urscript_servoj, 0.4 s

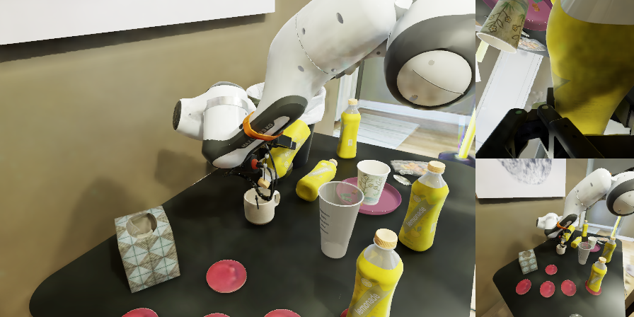R joints 23 64 -22 -64 -34 91 107, 658 -101 186, -30 -84 -46, 93 -16 -32, 61. Camera 219 573 564, 61 -65 -46, -75 -66 -5
servoj([0.3996, 1.1172, -0.3796, -1.1198, -0.5889, 1.5887, 1.8603])
rq_move(80)

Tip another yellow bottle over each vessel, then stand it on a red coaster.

servoj([0.3970, 1.1118, -0.3768, -1.1176, -0.5886, 1.5895, 1.8587])
rq_move(194)
